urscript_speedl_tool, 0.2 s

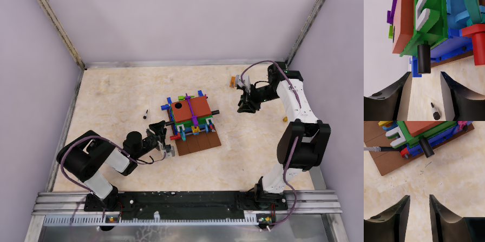R 212 770 501, -74 65 17, 22 -1 98, 26. L -104 861 461, 74 19 65, 9 92 -38, 39. Camera 945, -3 87 49, 100 3 0

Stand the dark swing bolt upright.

speedl(in_tool([0.000, 0.000, 0.000, 0.00, 0.00, 0.00]), a=5) # right
rq_move(175) # right
speedl(in_tool([0.000, 0.002, -0.027, 0.00, 0.00, 0.00]), a=5) # left
rq_move(137) # left
